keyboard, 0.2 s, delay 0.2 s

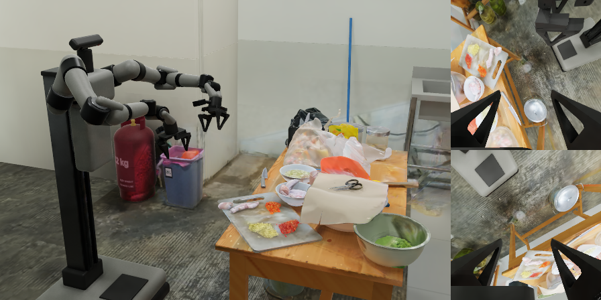R -204 709 1915, 19 98 3, 78 -17 60, 90. L -57 629 1998, -10 85 -51, -69 31 65, 89. Base. Camera 865, 0 34 94, 100 0 0

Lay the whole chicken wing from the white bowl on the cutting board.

R> x1 B 10 1 0.0
